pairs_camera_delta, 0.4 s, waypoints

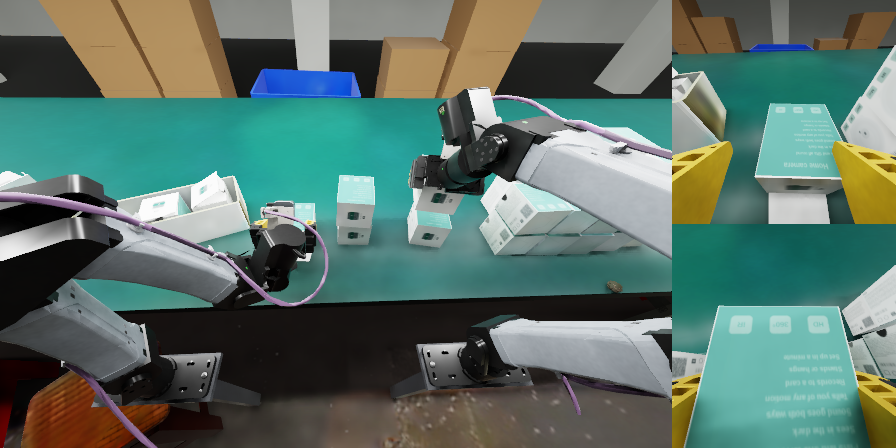R 236 -98 528, 14 -2 99, 98 12 -14, 85. L -123 -1 581, -4 -57 82, 100 1 5, 93. Camera 548, 2 -64 -77

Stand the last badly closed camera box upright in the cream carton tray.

R: position x=+23 y=+13 z=+41 rotation rx=+3.1 ry=-2.5 rz=+0.0 grip=-13 | L: position x=+15 y=-3 z=-6 rotation rx=+2.8 ry=+1.3 rz=+0.9 grip=+1
